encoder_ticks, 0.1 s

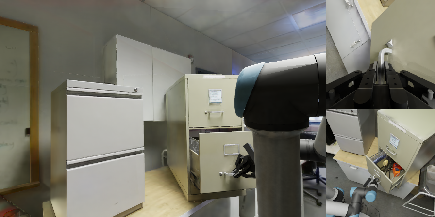R joints -253 -103 131 -118 -42 -148, 403 -244 228, 70 22 -67, 70 -36 61, 12. Camera -27 518 539, 80 -59 3, -59 -80 -2
-835,881,3541,710,1565,370,12

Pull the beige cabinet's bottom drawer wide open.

-873,828,3564,778,1563,318,0
